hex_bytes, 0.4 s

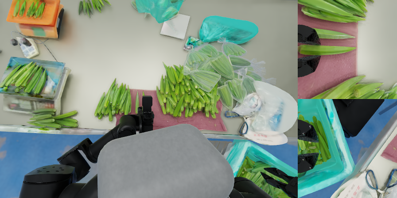R 595 789 -171, -24 93 29, 78 0 62, 23. L -29 832 173, -8 84 54, 100 9 1, 22. Camera 862, 0 96 27, 100 0 0

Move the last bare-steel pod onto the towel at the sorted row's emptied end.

800800800800800800BE27E97FD8367EB7FA8089A4
